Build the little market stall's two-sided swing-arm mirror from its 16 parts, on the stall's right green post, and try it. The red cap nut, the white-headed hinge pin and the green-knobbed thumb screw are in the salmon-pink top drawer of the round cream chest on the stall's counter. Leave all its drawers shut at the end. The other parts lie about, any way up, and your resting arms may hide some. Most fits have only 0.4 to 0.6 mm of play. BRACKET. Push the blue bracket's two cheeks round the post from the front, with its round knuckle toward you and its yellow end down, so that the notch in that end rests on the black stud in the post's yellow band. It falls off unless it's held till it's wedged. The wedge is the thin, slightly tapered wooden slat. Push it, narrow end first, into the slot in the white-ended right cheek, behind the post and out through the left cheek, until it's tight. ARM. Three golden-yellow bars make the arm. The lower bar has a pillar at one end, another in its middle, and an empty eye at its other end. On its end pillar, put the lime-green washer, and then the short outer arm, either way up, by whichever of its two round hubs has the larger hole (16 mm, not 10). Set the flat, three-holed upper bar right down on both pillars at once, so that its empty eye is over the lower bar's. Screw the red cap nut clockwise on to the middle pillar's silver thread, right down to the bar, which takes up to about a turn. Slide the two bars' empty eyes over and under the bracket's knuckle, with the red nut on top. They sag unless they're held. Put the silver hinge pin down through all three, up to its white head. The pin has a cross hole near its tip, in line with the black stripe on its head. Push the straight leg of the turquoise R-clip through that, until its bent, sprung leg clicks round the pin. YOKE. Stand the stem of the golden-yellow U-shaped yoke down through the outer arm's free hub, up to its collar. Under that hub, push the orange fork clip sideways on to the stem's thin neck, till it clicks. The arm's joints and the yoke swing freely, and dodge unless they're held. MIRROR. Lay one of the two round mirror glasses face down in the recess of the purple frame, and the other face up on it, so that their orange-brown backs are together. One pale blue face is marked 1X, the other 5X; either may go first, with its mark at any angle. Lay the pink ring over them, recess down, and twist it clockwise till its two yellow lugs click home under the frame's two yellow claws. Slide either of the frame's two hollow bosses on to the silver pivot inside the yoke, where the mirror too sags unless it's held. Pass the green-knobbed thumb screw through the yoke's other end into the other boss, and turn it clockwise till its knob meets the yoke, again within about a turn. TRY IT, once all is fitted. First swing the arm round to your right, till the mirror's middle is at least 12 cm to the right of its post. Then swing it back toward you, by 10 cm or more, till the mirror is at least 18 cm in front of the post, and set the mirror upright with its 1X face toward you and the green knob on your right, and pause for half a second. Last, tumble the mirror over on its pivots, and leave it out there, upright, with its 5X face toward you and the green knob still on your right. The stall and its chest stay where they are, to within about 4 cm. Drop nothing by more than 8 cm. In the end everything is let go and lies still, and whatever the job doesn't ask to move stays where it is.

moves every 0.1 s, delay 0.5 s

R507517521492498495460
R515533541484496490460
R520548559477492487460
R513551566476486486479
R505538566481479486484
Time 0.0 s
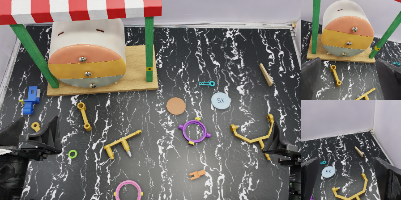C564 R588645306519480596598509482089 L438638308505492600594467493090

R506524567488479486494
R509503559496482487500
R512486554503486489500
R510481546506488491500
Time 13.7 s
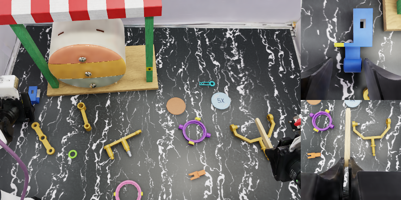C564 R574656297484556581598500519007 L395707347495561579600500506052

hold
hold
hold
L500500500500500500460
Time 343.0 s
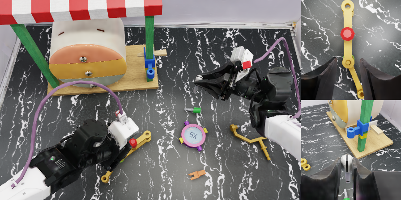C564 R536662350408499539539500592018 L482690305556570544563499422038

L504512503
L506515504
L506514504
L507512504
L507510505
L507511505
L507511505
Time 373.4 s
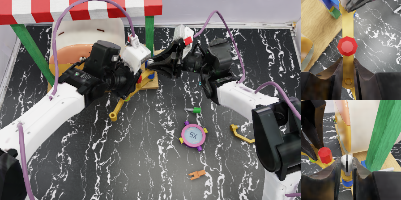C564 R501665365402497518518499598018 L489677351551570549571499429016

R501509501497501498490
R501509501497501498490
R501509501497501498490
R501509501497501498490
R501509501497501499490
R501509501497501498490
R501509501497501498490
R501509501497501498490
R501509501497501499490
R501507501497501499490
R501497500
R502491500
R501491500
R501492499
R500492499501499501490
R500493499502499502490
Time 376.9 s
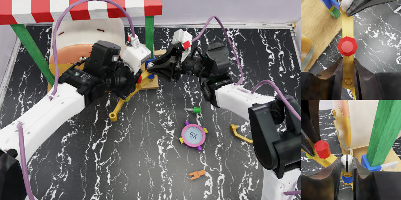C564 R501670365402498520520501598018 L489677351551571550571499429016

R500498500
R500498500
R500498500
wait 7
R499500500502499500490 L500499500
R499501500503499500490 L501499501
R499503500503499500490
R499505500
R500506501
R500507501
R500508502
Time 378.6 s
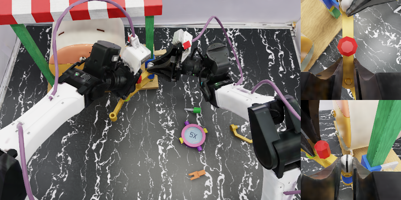C564 R501670365402497519519500598018 L489677351551571550571499429016

R500507502
R501507502
R501507502
R500507502
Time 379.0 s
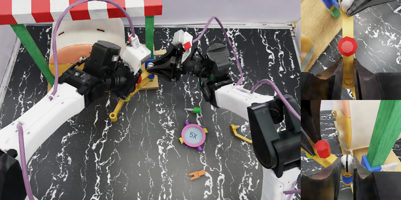C564 R501670365402497518518499598018 L489677351551571550571499429016

R500507502
R500507502
R501507502
R501507502
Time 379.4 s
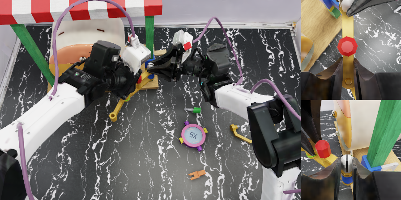C564 R501670365402496518518499598018 L489677351551571550571499429016

R501507502
R500507502
R501507501
R501507501
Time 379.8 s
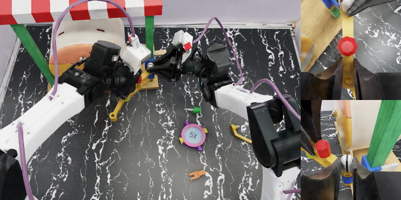C564 R501670365402496518518498598018 L489677351551571550571499429016

R501507501
R501507501
R501507501
R501507501498501499490
R501506501
R501507501
R501507501
R500507501
R500506501
R500506501
R501506501
R501506501
R501507501
R501506501
R501504501498501499514
R501503502498501499513
R501503502498501499512
R500497500
R500493500
R500493500
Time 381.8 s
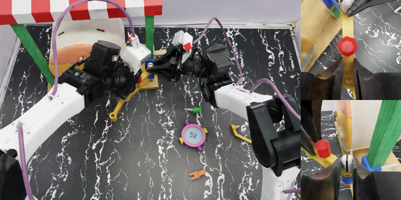C564 R501670365402496517517498598018 L489677351551571550571499429016

R501494500
R500494500
R500494500
R500494500
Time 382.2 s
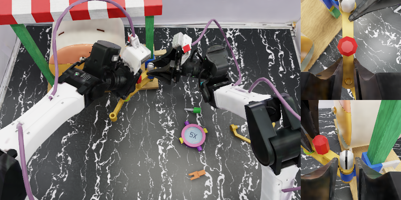C564 R501672365402497517517498598030 L489677351551571549571499429016

R501494500
R500494500
R500494500
R500494499
R500494499
R500494499
R499494499
R500494499
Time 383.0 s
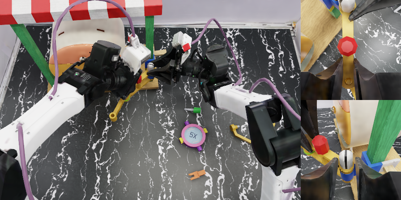C564 R501672365402498519519500598030 L489677351551571549571499429016

R500495499
R500495500
R500495499
R499495499
R500495499
R500496499
R500496500
R499497500
R499498500
hold
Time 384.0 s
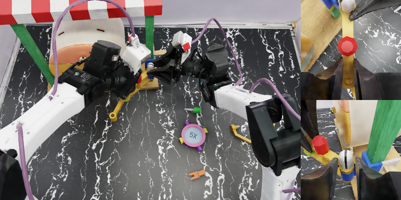C564 R501672365402498519519501598030 L489676351551571549571499429016

hold
hold
hold
hold
hold
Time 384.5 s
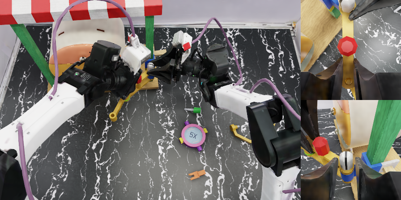C564 R501671365402498519519500598030 L489676351551571549571499429016

hold
L502500502
L502500502
L502500503
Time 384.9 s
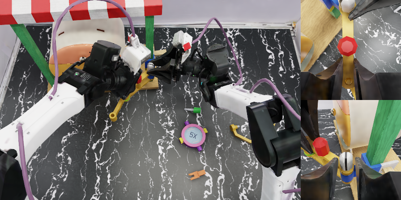C564 R501671366402497519519499598030 L489676351551571549571499429016

L502500503
L502500503
L502500502
L502500502
L502500503
L502500502
L502500502
L502500502
L502500502
L502500502
L502500502
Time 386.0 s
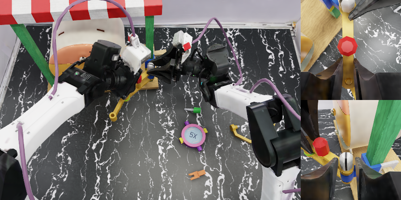C564 R501671366402497519519499598030 L489676351550571549571499429016

L502500502
L502500502
L502500502
L501500502
L501500502
L501500502
L501500502
L501500502
L501500502
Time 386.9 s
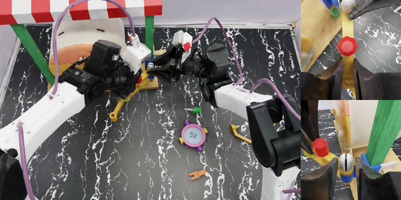C564 R501671366402497519519499598030 L489676351550571549571498429016

hold
hold
hold
hold
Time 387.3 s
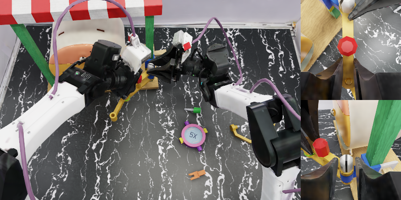C564 R501671366402497519519499598030 L489676351550571549571499429016

hold
hold
L500500501
hold
hold
hold
hold
hold
L500500500
hold
L500499500
L500500499
L499499499
L499499499
L499500499
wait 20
R500495500 L499500500500500500518
R500490500 L500499501500500500518
R500484500 L500499500500500500517
R500479499 L496505494496500502500
R499478498500500498500 L490505488494499503500
R497477497500500497500 L486503484493499504500
R497478498500500495500 L482499480493499504500
R496483498501500495500 L481495477493499504500
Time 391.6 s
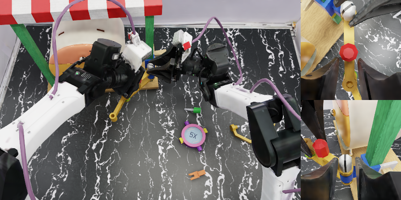C564 R501670366402497519519500598030 L491674354553567553570500429033

R496489497501500494500 L479494475493499504500
R496493495501500495500 L480500476491499505500
R497494495501500497470 L479506477490499506500
R498491496503500499470 L479511477489499507500
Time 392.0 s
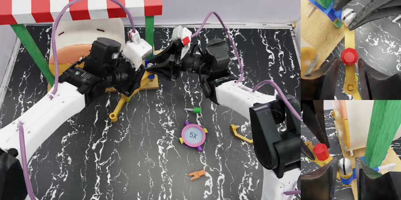C564 R500667367402500519519502598030 L491673354554565553570500429033

R499490499504501500481 L479509477489499507500
R499490500504502500483 L479505477490499506500
R499490500504502500483 L479503477491499506500
R499490500503501500483 L480503478491499506500
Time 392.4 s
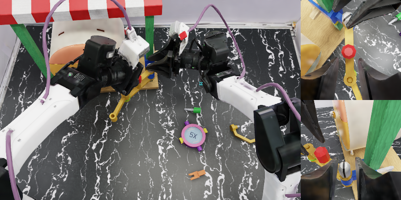C564 R500667366402505517517504598019 L490668352555563555570500429033

R500490501503501501490 L482505480492499506500
R500490500504500501490 L483508481491499506500
R500491500504500502490 L484509483491499505500
R500491500504500502490 L484510483491499505500
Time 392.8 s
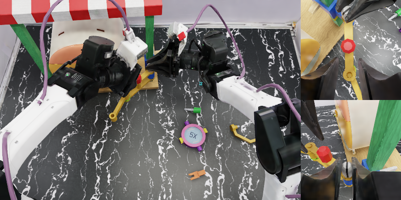C564 R499667366402506517518504598018 L489667351555564554570500429033

R499491500504500502490 L484509483491499505500
R500491500503500502490 L485510483491499505500
R500491500503500501490 L486509484492499505500
R500491500503500501490 L490509485493500505500
